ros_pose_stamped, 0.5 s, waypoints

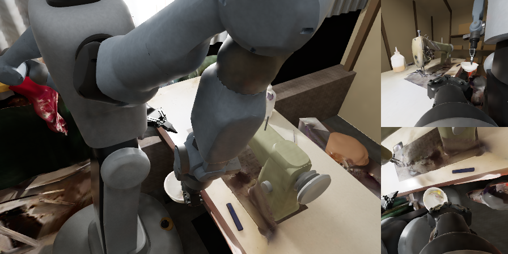R 122 -260 56, -2 30 -95, -19 -94 -29, 3. L 209 14 57, 44 -88 -18, -89 -45 0, 0. Camera -67 -675 754, 32 66 -67, 90 -44 0
right_pose: {position: {x: 0.1219, y: -0.2595, z: 0.0558}, orientation: {x: -0.984, y: 0.093, z: 0.025, w: 0.151}}
right_gripper: {position: 0.0029}
left_pose: {position: {x: 0.2090, y: 0.0141, z: 0.0575}, orientation: {x: 0.652, y: -0.403, z: 0.546, w: 0.338}}
left_gripper: {position: 0.0000}

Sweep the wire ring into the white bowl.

right_pose: {position: {x: 0.2137, y: -0.2319, z: 0.0556}, orientation: {x: -0.966, y: 0.207, z: -0.001, w: 0.153}}
right_gripper: {position: 0.0000}
left_pose: {position: {x: 0.2091, y: 0.0142, z: 0.0577}, orientation: {x: 0.652, y: -0.403, z: 0.547, w: 0.337}}
